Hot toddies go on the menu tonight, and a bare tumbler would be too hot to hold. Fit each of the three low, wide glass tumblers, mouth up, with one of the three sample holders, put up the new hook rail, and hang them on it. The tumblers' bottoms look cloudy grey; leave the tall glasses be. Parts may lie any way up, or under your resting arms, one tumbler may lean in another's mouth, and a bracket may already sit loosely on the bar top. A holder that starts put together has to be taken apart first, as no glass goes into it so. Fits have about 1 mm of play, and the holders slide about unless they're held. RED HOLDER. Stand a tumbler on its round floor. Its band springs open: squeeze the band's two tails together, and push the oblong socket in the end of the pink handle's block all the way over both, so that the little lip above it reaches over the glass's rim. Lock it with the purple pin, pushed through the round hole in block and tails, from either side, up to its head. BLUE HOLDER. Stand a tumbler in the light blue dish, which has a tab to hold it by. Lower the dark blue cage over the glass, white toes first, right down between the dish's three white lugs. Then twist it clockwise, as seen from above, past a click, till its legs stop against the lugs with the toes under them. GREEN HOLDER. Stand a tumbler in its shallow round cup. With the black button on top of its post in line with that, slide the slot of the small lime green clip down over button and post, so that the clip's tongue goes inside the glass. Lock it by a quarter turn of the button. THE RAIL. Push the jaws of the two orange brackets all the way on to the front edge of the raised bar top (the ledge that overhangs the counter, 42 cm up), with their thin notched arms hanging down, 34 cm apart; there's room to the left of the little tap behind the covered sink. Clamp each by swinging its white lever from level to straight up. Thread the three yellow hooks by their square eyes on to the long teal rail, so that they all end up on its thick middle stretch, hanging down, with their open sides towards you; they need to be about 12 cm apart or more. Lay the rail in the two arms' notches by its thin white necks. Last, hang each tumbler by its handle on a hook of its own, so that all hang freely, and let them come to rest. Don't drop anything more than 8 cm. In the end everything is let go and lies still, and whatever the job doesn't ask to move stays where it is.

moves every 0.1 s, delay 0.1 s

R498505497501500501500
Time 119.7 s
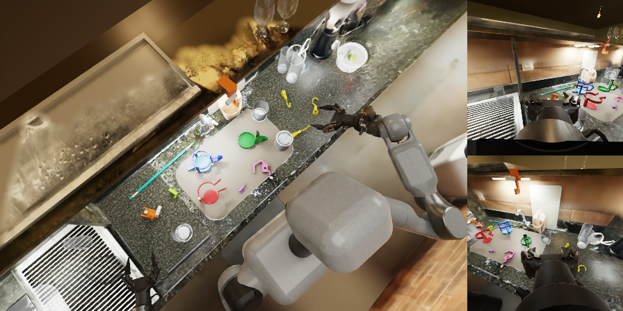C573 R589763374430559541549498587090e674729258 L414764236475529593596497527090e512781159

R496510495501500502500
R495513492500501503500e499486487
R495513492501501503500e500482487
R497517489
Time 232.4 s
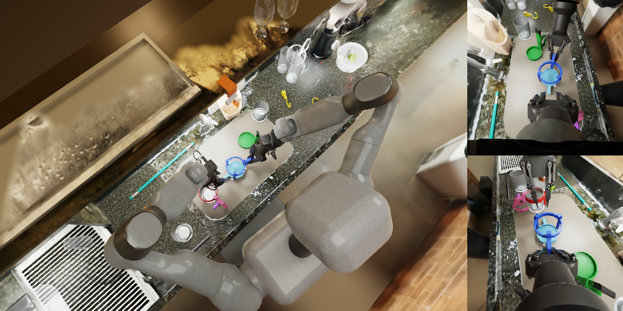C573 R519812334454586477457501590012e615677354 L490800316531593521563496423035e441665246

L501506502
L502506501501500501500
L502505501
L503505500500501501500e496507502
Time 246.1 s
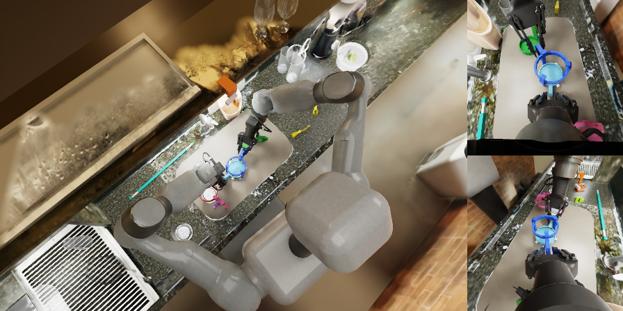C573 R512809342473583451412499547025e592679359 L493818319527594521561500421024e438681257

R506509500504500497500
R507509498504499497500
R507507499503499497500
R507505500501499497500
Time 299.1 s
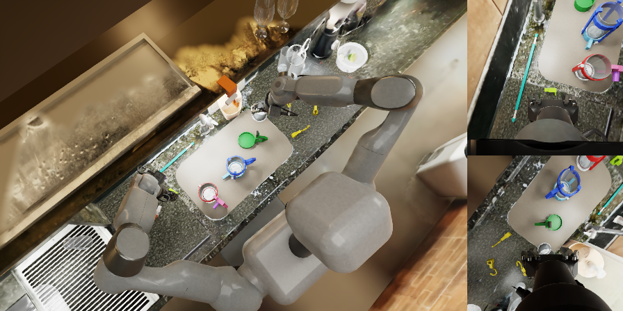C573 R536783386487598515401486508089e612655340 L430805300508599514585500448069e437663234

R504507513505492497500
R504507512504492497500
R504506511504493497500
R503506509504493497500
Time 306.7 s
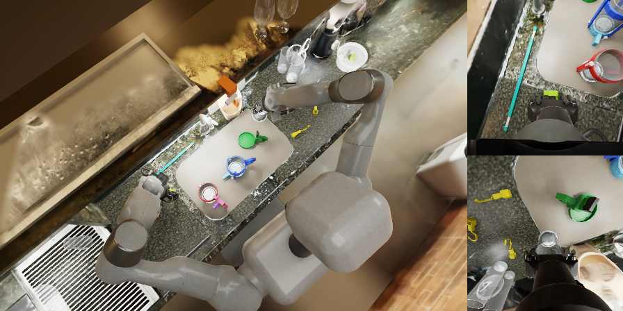C573 R537806403490594532405500469076e599664350 L431816301509598515586500449048e433671238

R499484501 L501488499
R499482503500499500490 L502489497
R500483502 L502489497
R500487503 L501492498
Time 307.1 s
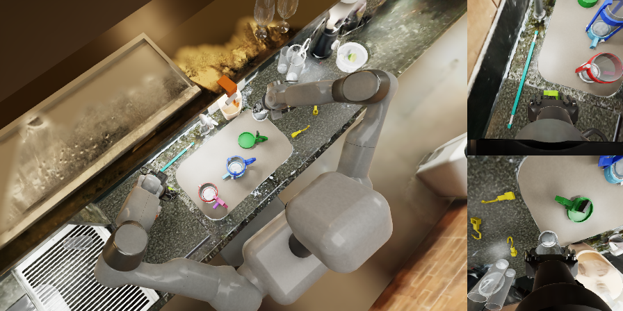C573 R537800403490595531405500468076e601661348 L431811302509598515586501449048e434668236

R499487503501499501490 L501497497
R500485501501497500490 L501500497
R499483502501497500490 L501501497
R499482502500497501490 L501501497
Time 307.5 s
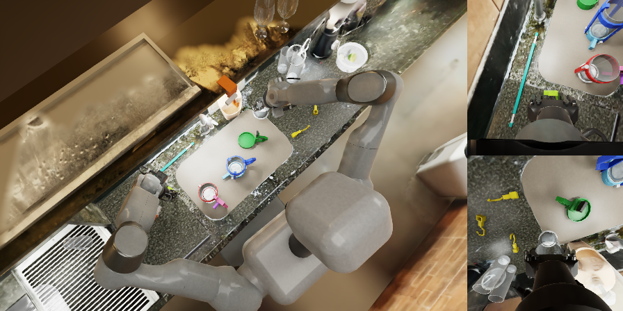C573 R537795403489594531406501466076e603659346 L431810302509598515586501449048e435667236

R499482502500497501490 L501500497
R499482503501497501490 L501500497
R499483503501497501490 L501500498
R499484502501497500490
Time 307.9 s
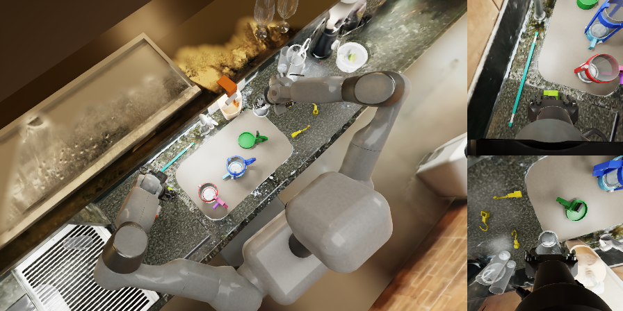C573 R537789403487594530408500461076e606656343 L431810301509598515586500449048e435667235

R499484500501496500490
R497483499500496501490
R496483498500496501490
R497483499501496501490
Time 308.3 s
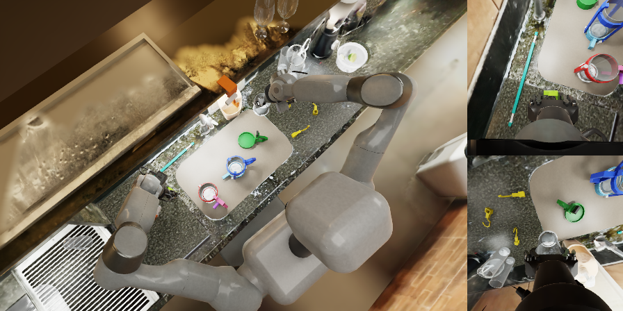C573 R536784402486595529410500456076e608654341 L431810301509598515586500449048e435667235

R497483498501496500490
R497484497500496500490
R496483498501495501490
R496485500501496501490
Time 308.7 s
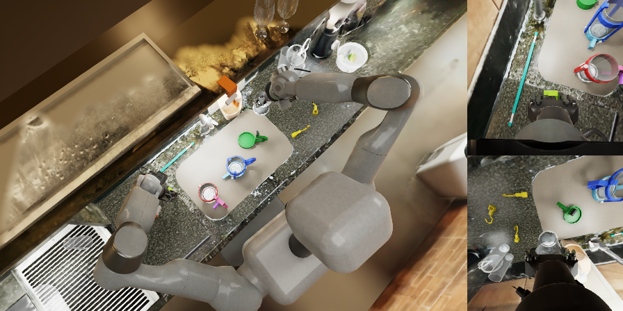C573 R535778401484594529413500450076e610652338 L431810301509598515586500449048e435667235

R494490495500496501490
R492493491500496501490
R490493489501495501490
R490494488501495500490e495492493
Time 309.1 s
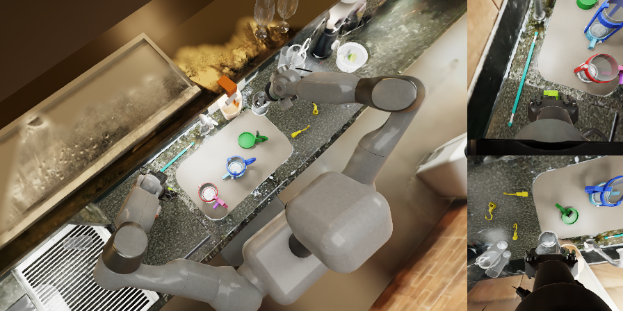C573 R533776397482594528416500445076e611651336 L431810301509598515586500449048e435667236

R490494488500495500490e493491492 Le503498504
R492494489500495500490 Le503498504
R493494490501495500490
R493495491501496501490
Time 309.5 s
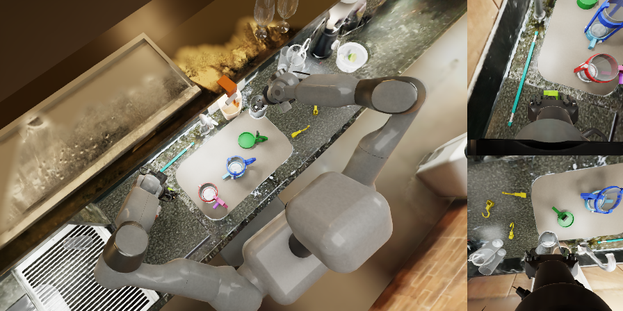C573 R530774392481595526420500440076e610649335 L431810301509598515586500449048e435667236

R491496490500496501490
R491497490500496500490e492492494
R490497488500496500490e490491492
R492498489501496500490
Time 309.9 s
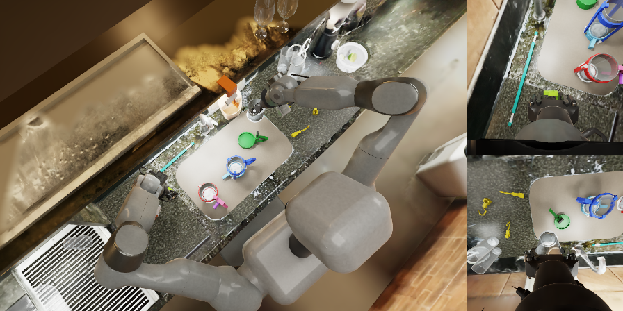C573 R527774388479595525424500435076e609647333 L431810301509598515586500449048e435667236

R492498489501496501490
R490497488501495501490
R489497488500495500490e492493494
R490497489500496500490e490492493
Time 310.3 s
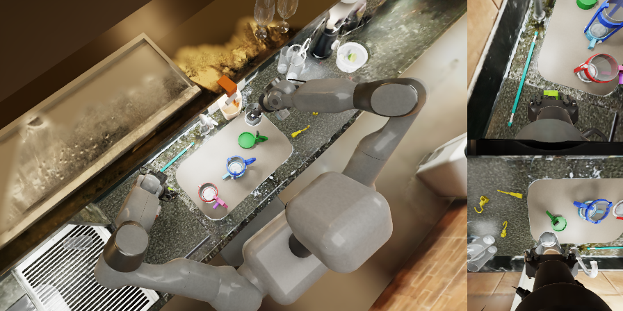C573 R524774383477595523428499431076e607646332 L431810301509598515586500449048e435667236

R492498489501496500490
R492499488501496501490
R490499488500495501490
R490499488500495500490
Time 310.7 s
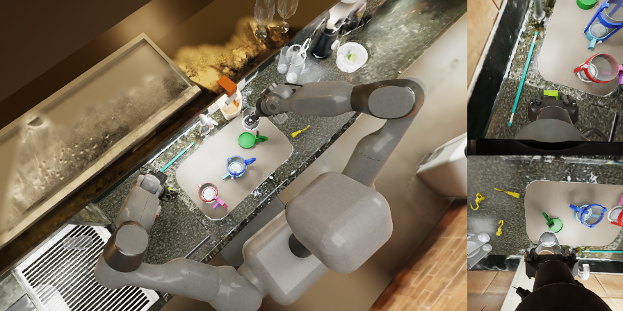C573 R521774378476594522432500427076e605644331 L431810301509598515586500449048e435667236

R490500488500495500490e490494495
R491501487500495500490e490494494
R493501489501495500490
R493501490501496500490
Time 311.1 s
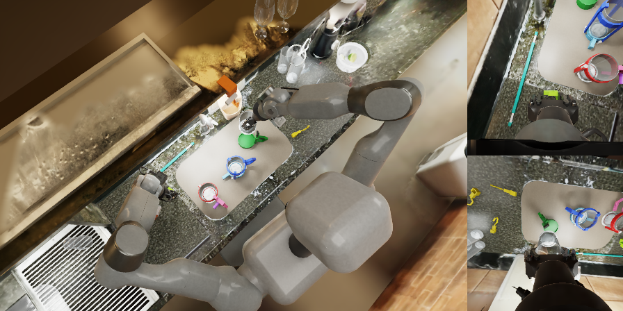C573 R518775373475595521437500423076e602643330 L431810301509598515586500449048e435667236

R493505491500496501490
R494510493500495500490
R496513494500494500490e492503505
R495513494500494501490
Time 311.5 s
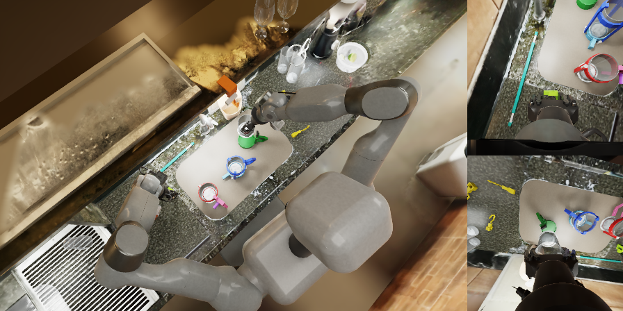C573 R515778370473594519443500418076e600644331 L431810301509598515586500449048e435667236

R497513495500495500490
R498514494499495500490
R497513494499495500490
R497508496
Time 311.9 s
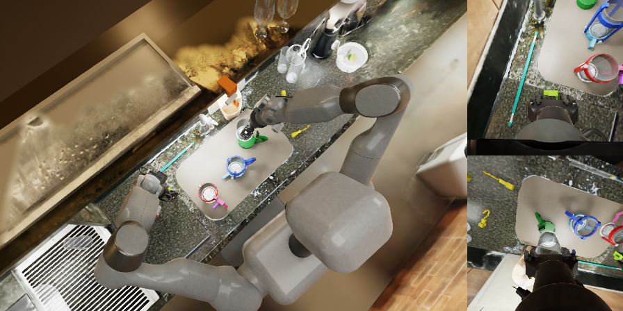C573 R515783368472594517449500414076e598646334 L431810301509598515586500449048e435667236

R497507498500498500490
R497508500500497501490
R498510500500497501490
R499509501
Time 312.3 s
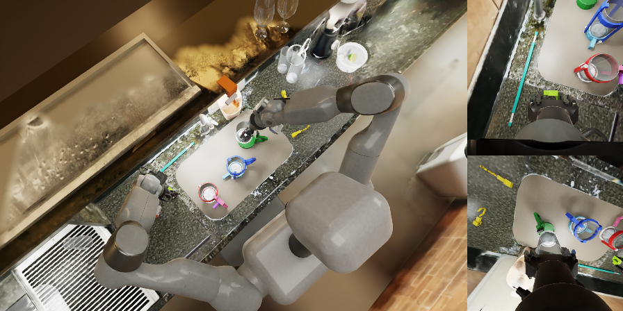C573 R514787367471594516452500412076e597647336 L431810301509598515586500449048e435667236

R500508501500498500490
R500507501
R499506502500499500490
R499505503
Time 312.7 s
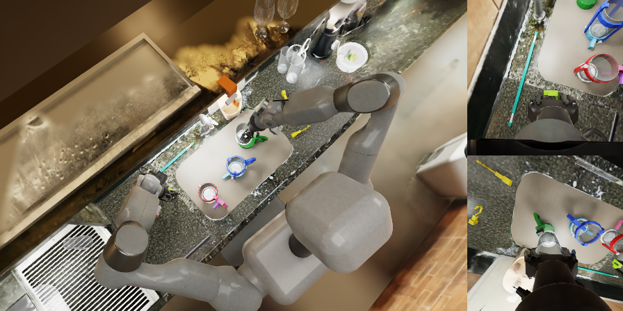C573 R514790366471595515454500411076e596649338 L431810301509598515586500449048e435667236

R499504503500498501490
R499504502
R500504503
R500504502500499500490
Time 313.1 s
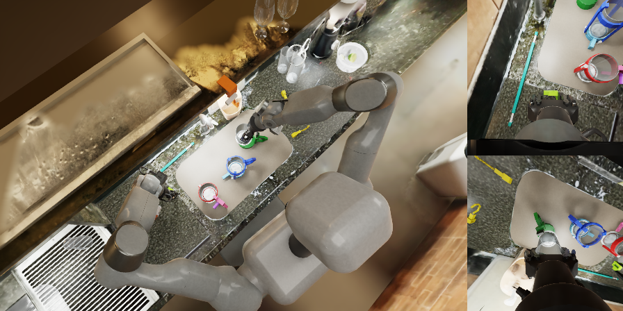C573 R514792366470594514456499410076e595650340 L431810301509598515586500449048e435667236

R499504503
R499504503
R499504502501499500490
R499504502
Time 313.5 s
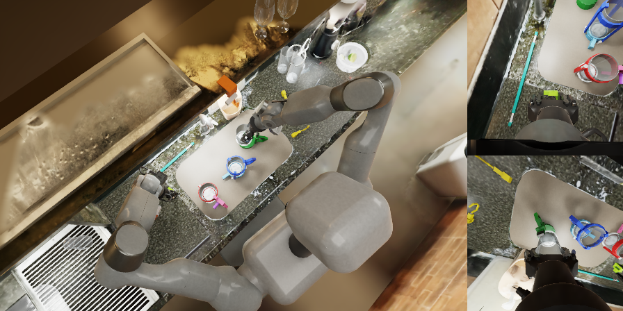C573 R514794367470595514457500410076e594651341 L431810301509598515586500449048e435667236

R499505502500498501490
R499505502
R500503502
R500500502
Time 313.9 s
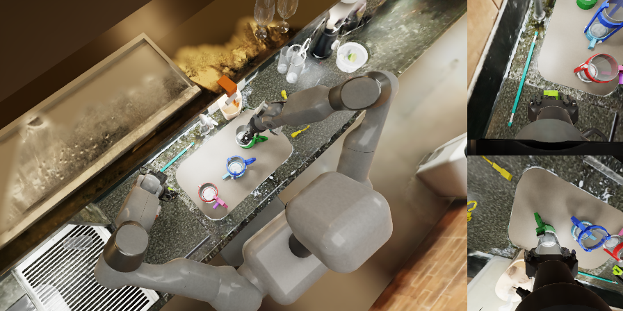C573 R514796366470594513459499409076e594652342 L431810301509598515586500449048e435667236

R499499502
R499499502
R499499502
R499499502
R499499502
R500499502
hold
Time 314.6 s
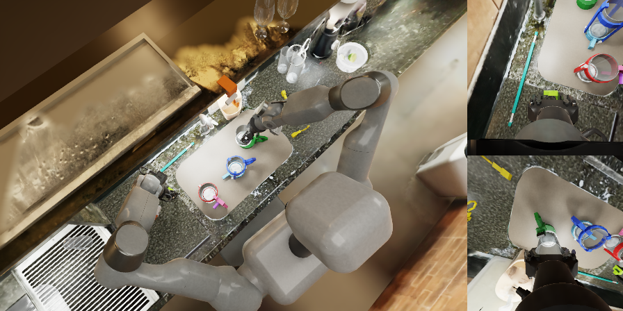C573 R514796367470594513459499409076e594653342 L431810301509598515586500449048e435667236

hold
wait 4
R503502500
R507504500502500500490
R509506498
